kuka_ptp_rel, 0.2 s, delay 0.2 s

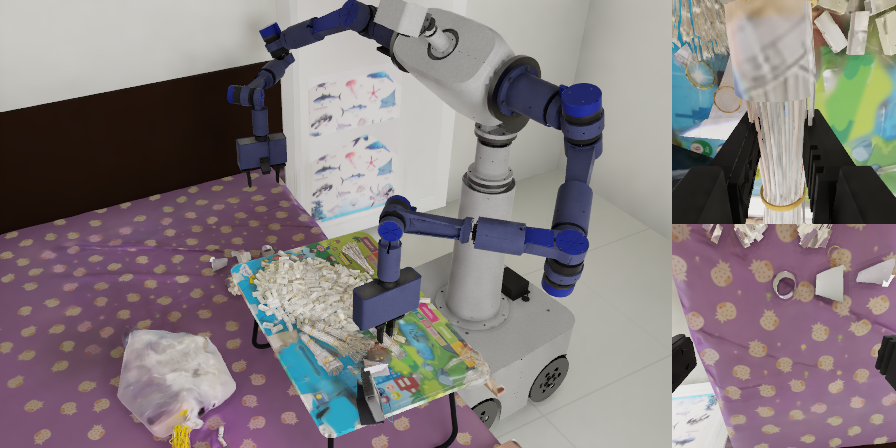R joints -17 30 50 -115 62 93 -34, 372 -443 285, 1 0 -100, 97 -26 1, 82. L joints -27 55 -14 -85 -74 91 44, 536 394 360, 1 0 -100, -100 3 -1, 16. Camera 1279 1296 1452, -46 -68 -56, -83 56 0

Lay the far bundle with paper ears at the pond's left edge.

L: PTP_REL {A1 3.76, A2 -5.43, A3 -0.33, A4 -7.36, A5 1.61, A6 -1.61, A7 -2.12}
L: GRIP(0.0)
